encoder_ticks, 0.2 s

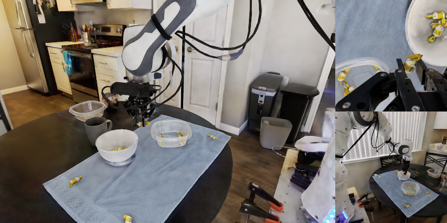R joints 17 25 -12 -111 8 136 71, 624 60 136, 3 0 -100, 94 35 3, 22. Camera 130 571 502, 53 -74 -41, -82 -58 -1
2237,2329,1913,783,2135,3594,2851,22

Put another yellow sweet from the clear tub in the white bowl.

2256,2384,1917,872,2142,3539,2916,0
